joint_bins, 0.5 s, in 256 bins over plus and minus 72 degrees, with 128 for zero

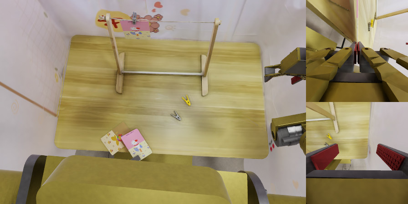R joints -58 85 -109 115 24 -142 -147, 419 -423 357, 2 1 -100, 0 -100 -1, 83. L joints -36 -97 -89 77 -111 -48 -109, 124 69 45, 56 -69 -45, 24 -38 89, 1. Camera 66 -11 1170, 28 2 -96, 9 -100 0

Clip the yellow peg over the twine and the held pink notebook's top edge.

128 128 128 128 128 128 128 255 88 121 106 123 159 100 148 0
